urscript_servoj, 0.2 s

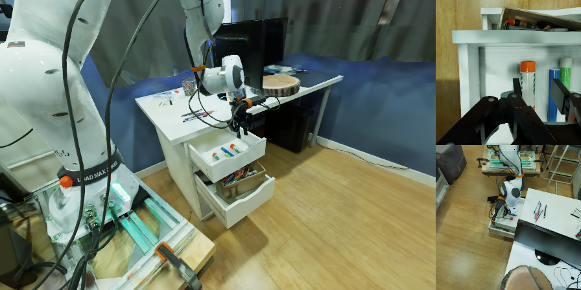R joints -10 40 6 -115 -34 149 -49, 567 -58 -21, -5 -21 -98, -96 26 0, 40. Camera -40 -475 431, 59 57 -57, 66 -75 -7
servoj([-0.1746, 0.6950, 0.1130, -2.0073, -0.5994, 2.5926, -0.8476])
rq_move(140)

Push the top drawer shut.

servoj([-0.3344, 0.6024, 0.1775, -2.1636, -0.5465, 2.7025, -0.9946])
